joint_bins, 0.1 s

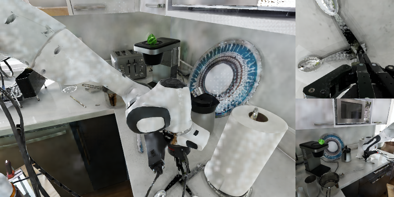R joints -14 15 -28 -120 3 141 -1, 450 -408 34, 3 -14 -99, 67 74 -9, 4. Camera 127 -544 548, 64 56 -52, 64 -77 -3

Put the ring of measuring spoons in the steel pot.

129 123 127 129 125 123 130 1
